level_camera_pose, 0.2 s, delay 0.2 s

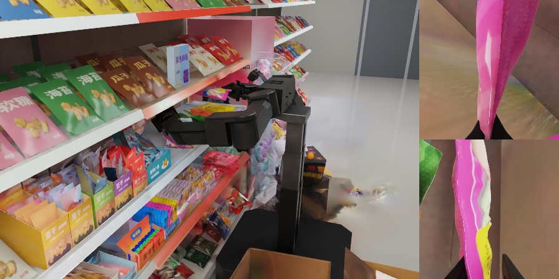R 73 472 2064, -95 -11 -30, 14 -98 -10, 25. L -202 441 1527, -38 -4 92, -80 51 -31, 2. Camera 644, 0 34 94, 100 0 0
R518618766405489470514402490025 L449610632462496592420551469002

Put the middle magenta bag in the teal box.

R518618766405490470514402489000 L448611625455501590418541459000
